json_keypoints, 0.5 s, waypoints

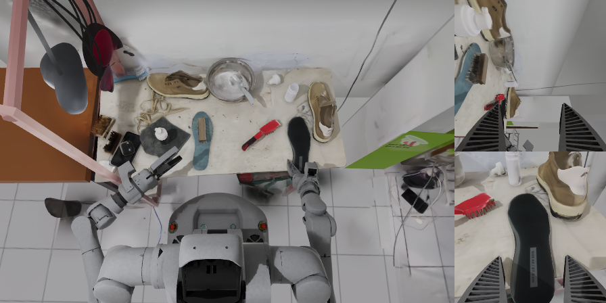R 383 -367 18, 70 -9 -70, -11 -99 2, 103. L 369 147 209, 65 -76 -1, 0 0 100, 101. Camera 44 -24 1302, 29 -2 -96, -1 -100 1
{"right": {"points": [298.9, -356.1, 102.5, 390.1, -305.9, 16.6, 376.9, -428.5, 19.5]}, "left": {"points": [291.3, 238.3, 210.0, 369.1, 146.5, 270.0, 368.7, 147.1, 148.5]}}

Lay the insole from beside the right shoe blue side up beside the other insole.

{"right": {"points": [299.2, -357.0, 102.9, 390.4, -306.6, 16.9, 377.1, -430.2, 20.3]}, "left": {"points": [291.2, 238.4, 210.2, 368.9, 146.5, 270.4, 368.6, 147.2, 148.5]}}
